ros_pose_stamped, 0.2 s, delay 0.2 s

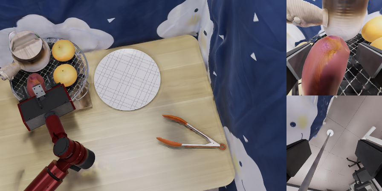R 289 -433 206, -1 0 -100, 61 -79 0, 78. L 489 349 204, 83 39 -39, 42 -91 -3, 74. Camera 48 39 1259, 35 -2 -94, -6 -100 0
right_pose: {position: {x: 0.2895, y: -0.4334, z: 0.2064}, orientation: {x: 0.946, y: 0.323, z: -0.004, w: 0.001}}
right_gripper: {position: 0.0776}
left_pose: {position: {x: 0.4887, y: 0.3495, z: 0.2037}, orientation: {x: -0.817, y: -0.170, z: -0.535, w: 0.130}}
left_gripper: {position: 0.0740}

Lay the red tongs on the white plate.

left_pose: {position: {x: 0.4491, y: 0.3247, z: 0.2480}, orientation: {x: -0.833, y: -0.099, z: -0.518, w: 0.170}}
left_gripper: {position: 0.0732}
